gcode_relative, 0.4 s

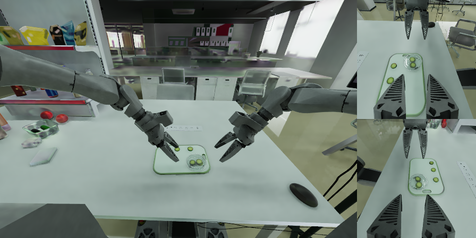R 219 -178 107, 0 58 -82, 100 0 0, 79. L 218 32 109, 0 -58 -82, -100 -1 0, 79. Base. Camera -240 26 557, 87 -1 -50, -1 -100 1

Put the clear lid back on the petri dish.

M2
